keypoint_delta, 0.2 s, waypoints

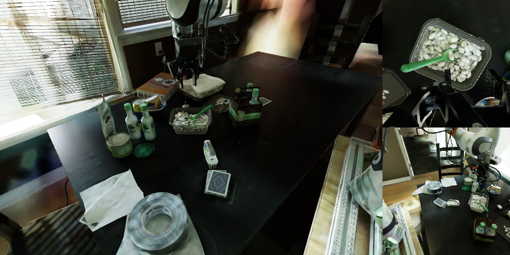R -24 301 689, 0 100 0, -92 0 -39, 51. Camera 531, -2 59 81, 100 4 0

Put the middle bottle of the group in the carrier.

R406505490505500507501501489
